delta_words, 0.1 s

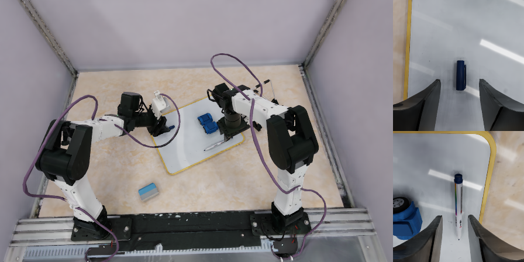R 102 823 451, 15 99 9, 44 1 -90, 32. L -146 823 505, 75 55 37, 44 0 -90, 45. Camera 874, -2 87 50, 100 2 0

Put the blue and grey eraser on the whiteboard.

R right 20 up 52 near 21 tipaway 0 L left 22 up 31 near 31 tipnear 7 ccw 5 open 41
